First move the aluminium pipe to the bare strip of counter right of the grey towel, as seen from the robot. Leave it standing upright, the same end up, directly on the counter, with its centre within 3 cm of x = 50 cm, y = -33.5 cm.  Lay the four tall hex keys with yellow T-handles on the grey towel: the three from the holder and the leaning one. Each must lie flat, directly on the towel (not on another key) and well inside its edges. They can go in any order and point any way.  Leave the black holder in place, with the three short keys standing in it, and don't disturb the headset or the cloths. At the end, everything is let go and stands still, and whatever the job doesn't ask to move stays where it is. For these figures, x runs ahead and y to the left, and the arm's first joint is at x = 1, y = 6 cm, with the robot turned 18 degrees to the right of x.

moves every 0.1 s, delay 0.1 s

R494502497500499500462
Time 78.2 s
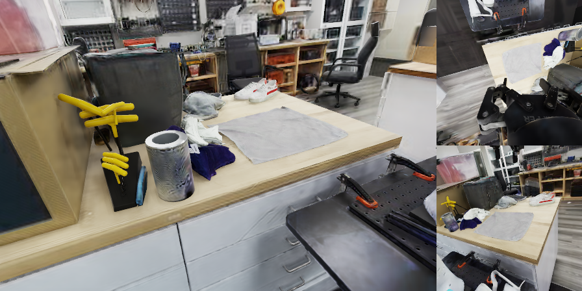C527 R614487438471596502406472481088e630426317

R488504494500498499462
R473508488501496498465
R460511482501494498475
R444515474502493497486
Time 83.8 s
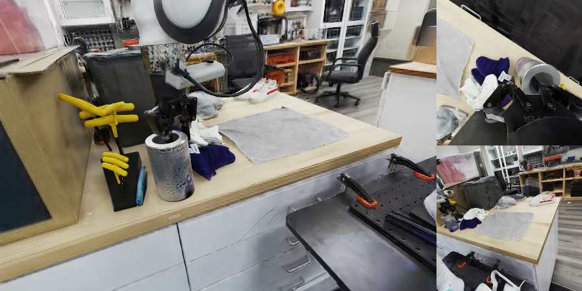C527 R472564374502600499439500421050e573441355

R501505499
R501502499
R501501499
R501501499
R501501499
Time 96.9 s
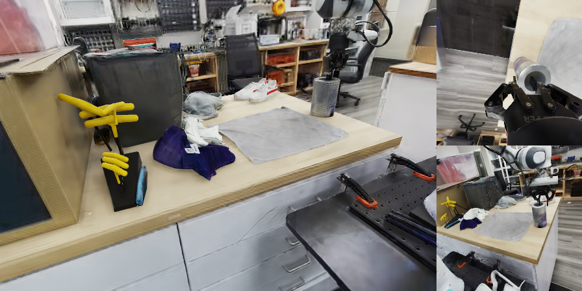C527 R615555492498600500416498446042e611443383

R447458479496508502500
R430476472494510502500
R420492468493511503500
R417501465493512504500
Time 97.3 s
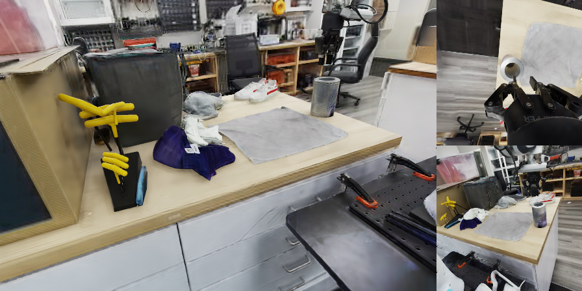C527 R599540486494600496414493450042e609437375

R418503464493512505500
R420501464493513505500
R421498464493513505500
R421497465493513505500
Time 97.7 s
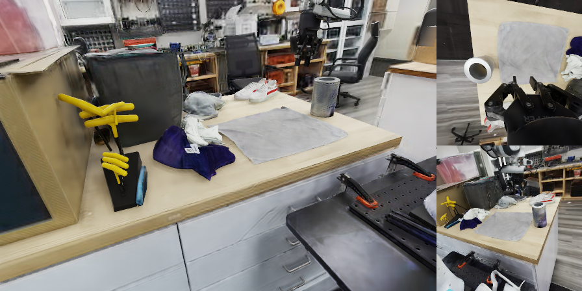C527 R573538474488599489410485458042e605435370

R420497465493513505500
R420498465493514505500
R419499466493514505500
R419500466493514505500
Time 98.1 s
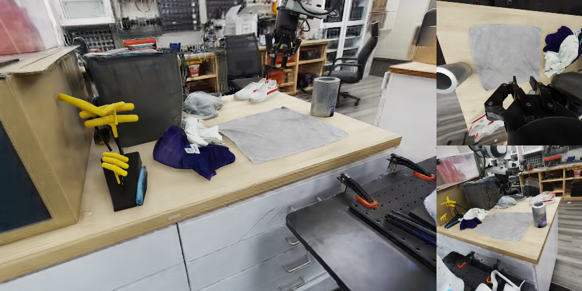C527 R551535463482597484408477467042e602434367

R418500468493514505500
R418501470493514505500
R416502473493514505500
R414503476493515505500
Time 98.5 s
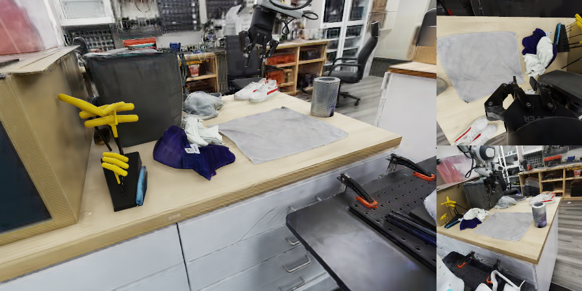C527 R523533448474594478407469480042e597434364

R412505479493515505500
R410508482493515505500
R408511483492515505500
R406513484492515505500
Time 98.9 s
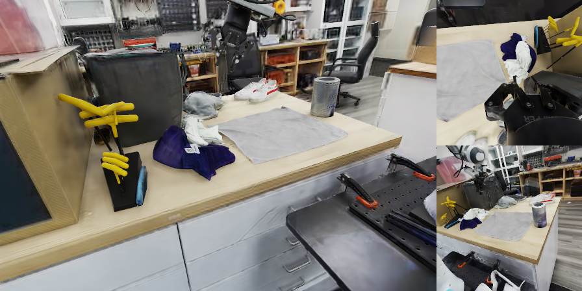C527 R498530436466590474408463492042e592435363

R405514484491515505500
R404514484491515504500
R403515484491515504500
R401515485490516505500
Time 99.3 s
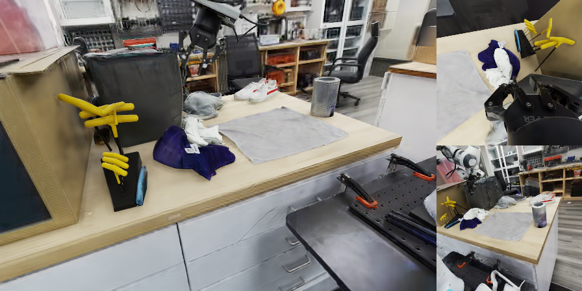C527 R473530425459586470409458504042e583440365

R400517485490516505500
R400518485490516505500
R404523485490515504500
R407528486491514504500
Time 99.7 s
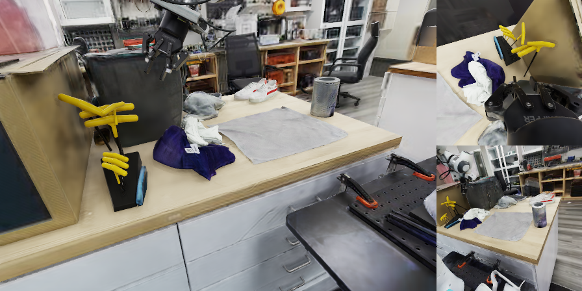C527 R447530415452581468413455518042e573448368

R418536489492512503500
R427542492494510503500
R441544497495509502500
R451543500496508502500
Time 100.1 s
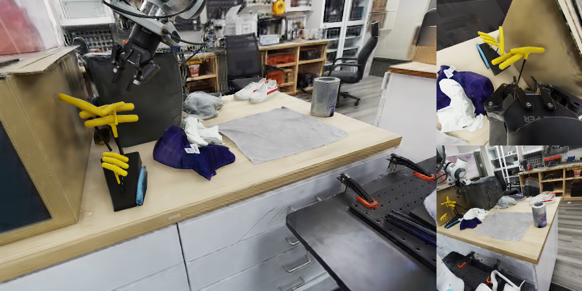C527 R427535407447578466415454526042e562459369

R463536504497507501500
R471530506498506501500
R478523508499505501500
R482519508499505500500
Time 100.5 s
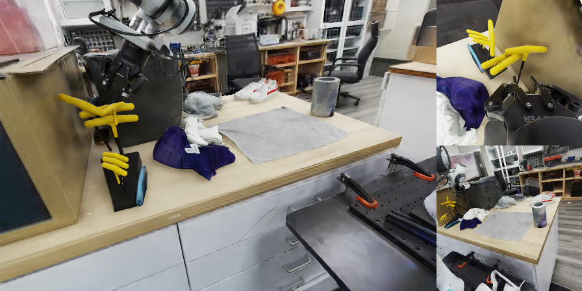C527 R420542405446577466416454528042e557467370

R485517508499505500500
R487517507499505500500
R489518506499505499500
R490519506499505499500
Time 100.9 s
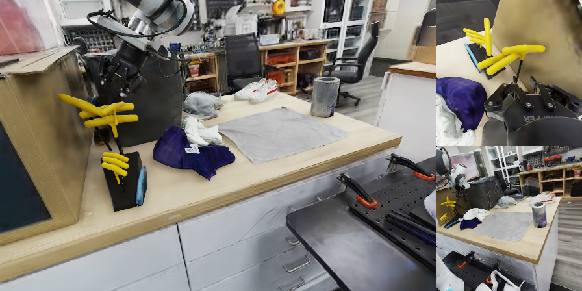C527 R418541406445576466416453529042e556469370

R490518506500504499500
R493515505500503500500
R496509505
R499503503
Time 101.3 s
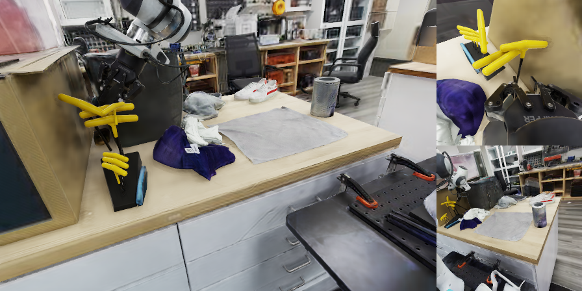C527 R416546406445576467417454532042e554472370

R500498502
R501496500
R502497499
R503499498
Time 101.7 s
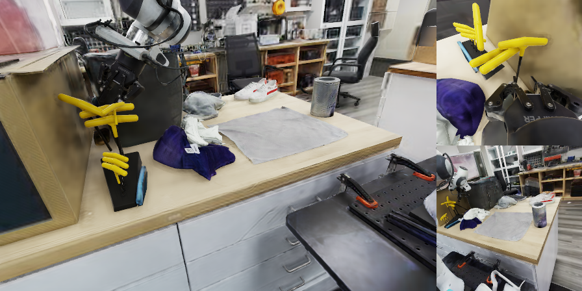C527 R415546407444576468418453533042e553473370

R503500498
R503500498
R503500498
R503500498
R503500498
R503500499
R499506496
R494512493
R486522489
R478531487
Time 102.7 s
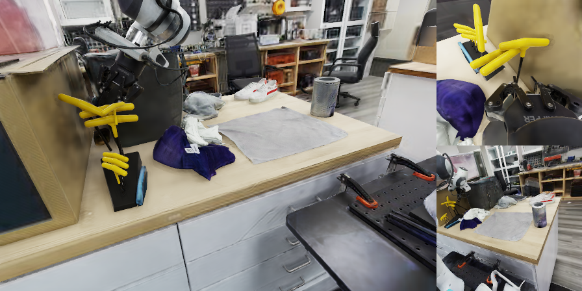C527 R415548406445576467417454532042e553474370

R472535488
R469535491
R472528497
R476520501
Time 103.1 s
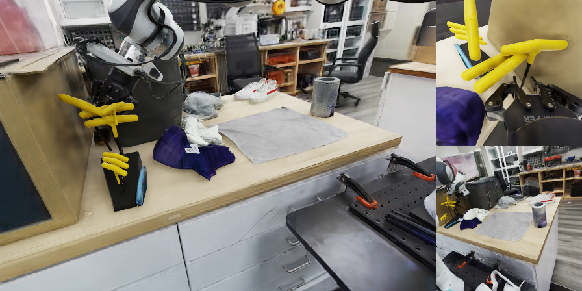C527 R411557400446577466416455532042e549480368

R482511506501503501500
R487505509501502501500
R490503509
R492502508
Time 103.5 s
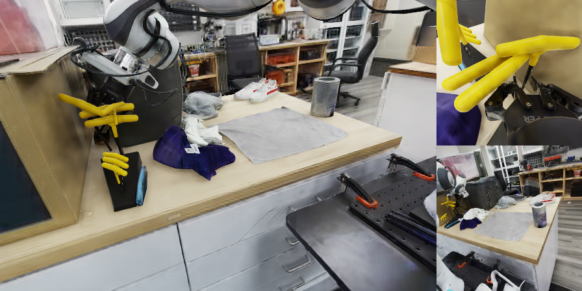C527 R407560399445576466417455533042e547486368

R494503507
R495504506
R496503505
R496499504
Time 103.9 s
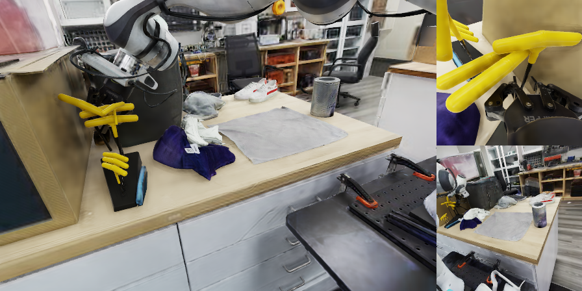C527 R406561400445577467417455533042e546488368

R497496502
R498494501
R499495500
R500497499
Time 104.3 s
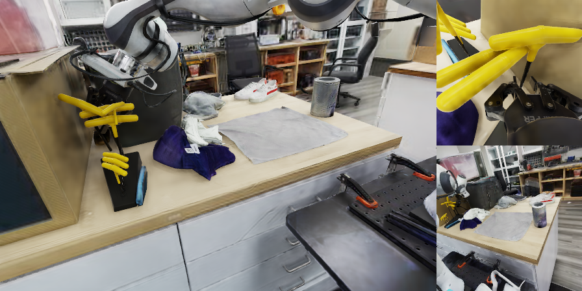C527 R405561401445577467417454533042e546490368

hold
hold
hold
hold
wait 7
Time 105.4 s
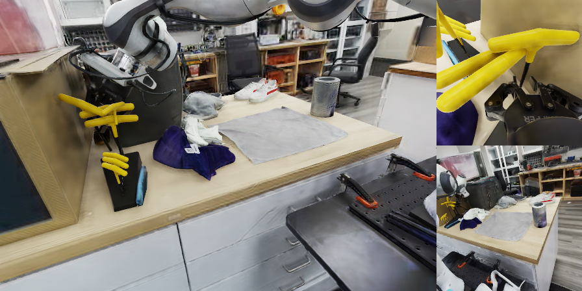C527 R405561400445577467417454533042e546490368

hold
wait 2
R501499501501501500460
R501499501501500500460
R501499501501500500460
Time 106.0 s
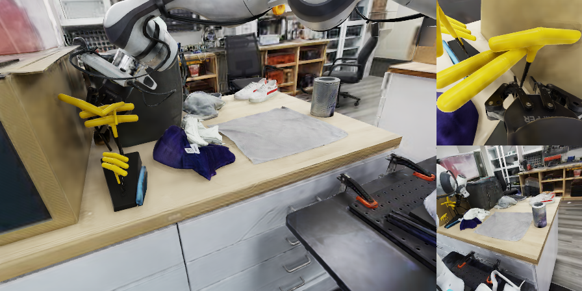C527 R405561400445577467417455533034e546490368

R500498501501500500471
R500498501500501500481
R500498500500501500490
R502491501500501501490
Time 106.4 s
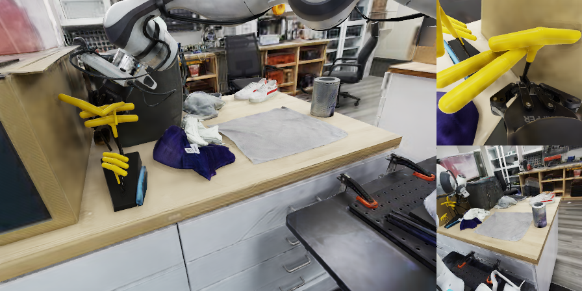C527 R406561400445577467417455533010e546490368

R505485502500500500490
R507475502
R509468502
R509471501
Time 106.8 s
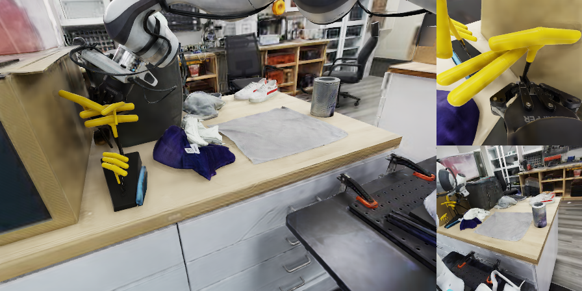C527 R406557401445577468418454533010e547487368

R509477499
R507487497
R505493496
R503497496
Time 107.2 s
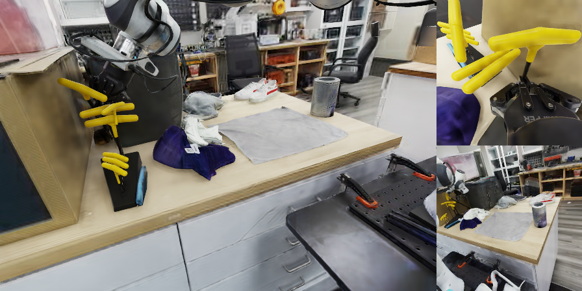C527 R408551402444577469418454533010e548481368

R502498497
R501497498
R501496498
R501496499
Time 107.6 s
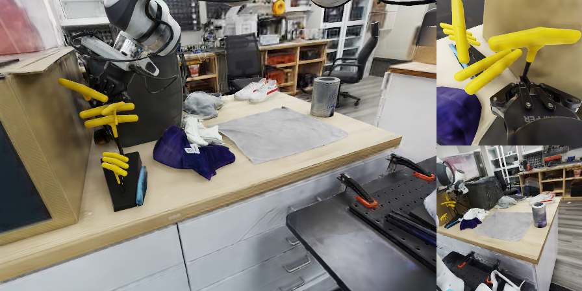C527 R409552402445577469417454533010e549480368

R500496499
R499498500
hold
hold
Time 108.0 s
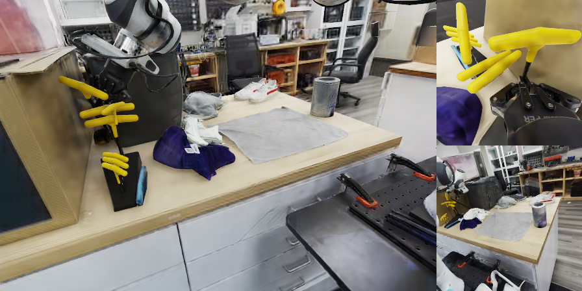C527 R409550401445577467417455533010e549480368

hold
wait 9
R499501500
R499501500
R499501499
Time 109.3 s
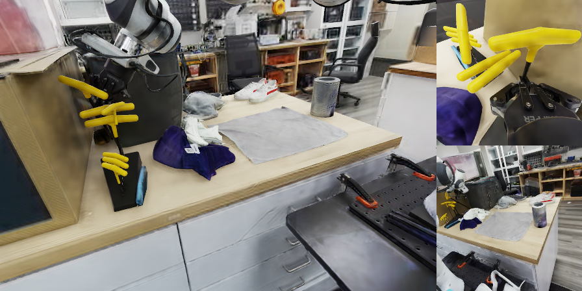C527 R409550402445577467417455533010e549480368

hold
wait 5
R504497501499499502490
R508493502497498504490
R520485503493494508490
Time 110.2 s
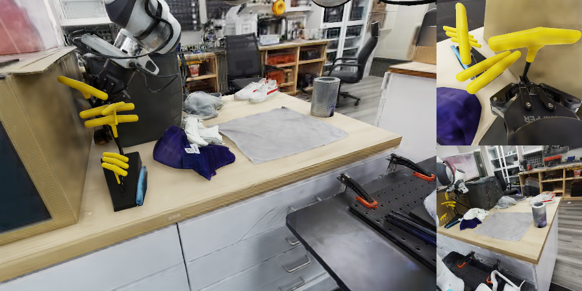C527 R409550401444576467417454532010e549480369

R531478504489491511490
R550467504486488514490
R565456502485486515490
R579453500493492508490
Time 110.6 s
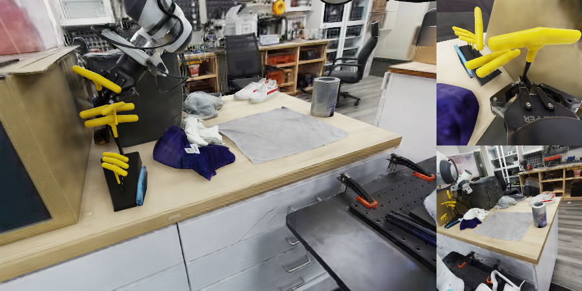C527 R414545406438565455421446531010e555476374

R588453497502498501490
R595461493512506491490
R600468489518512484490
R605480496522518480490
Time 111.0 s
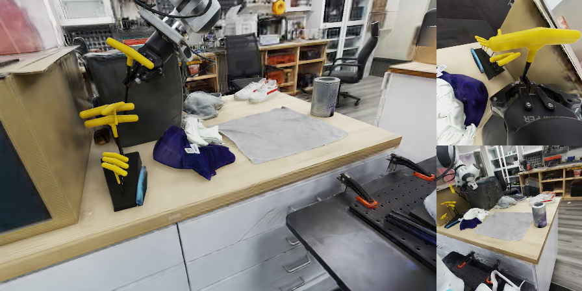C527 R433532413435561455424442530010e569458376

R611491504524521476490
R613503514523524474490
R610511520522525475490
R603519526520525476490
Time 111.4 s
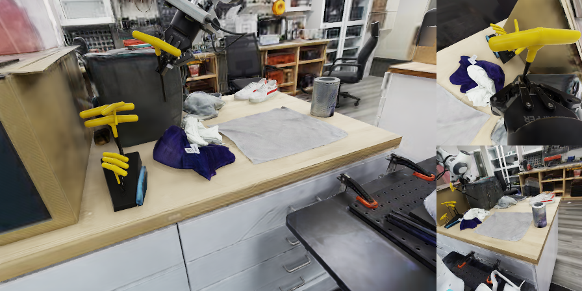C527 R459528419444581482419451533010e583438361

R596525529519524477490
R587531533517524478490
R579534535515523479490
R572536536514523481490
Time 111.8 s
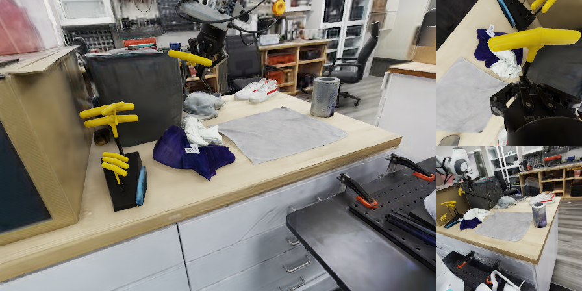C527 R485536432465593510418465545010e590432354

R567537538514522482490
R562538539514521483490
R558541540513520483490
R556543541513520483490
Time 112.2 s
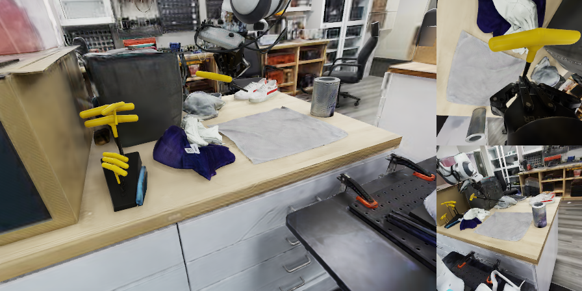C527 R507547447490596528424475560010e589433356

R555544542512520482490
R550549540511519483490
R544553538511517484490
R531558529509513487490
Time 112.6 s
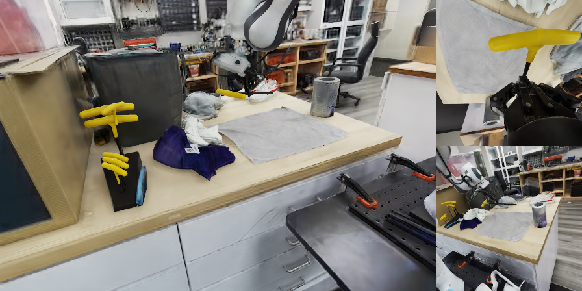C527 R526560461514592538434480573010e583438361

R521561521507509489490
R510557512505505493490
R503551506504502495490
R498539503503500498490
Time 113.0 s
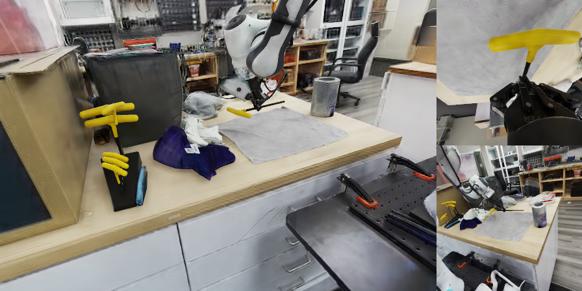C527 R534578467528587540441483579010e573448368

R496529500503499500490
R495520499
R496514498
R497509496
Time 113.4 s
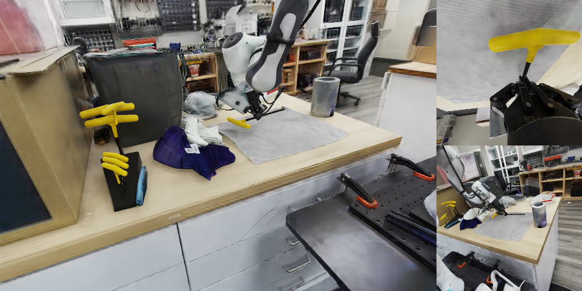C527 R534586469530586541442482579010e567454370

R497506495
R497504495
R497504494
R498504494
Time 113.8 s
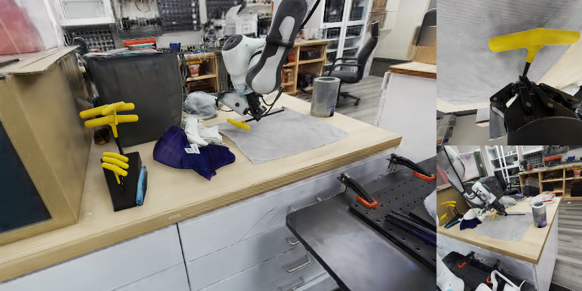C527 R534587469530586541442482579010e567455371

R499504493
R500503493
R501502494
R501500496
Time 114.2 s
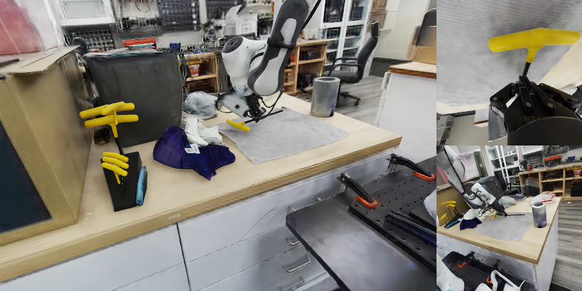C527 R533588469529586543441481578010e566455371

R501499497
R501498498
R500498498
R500497499
R500497499
R500497499
R501498499
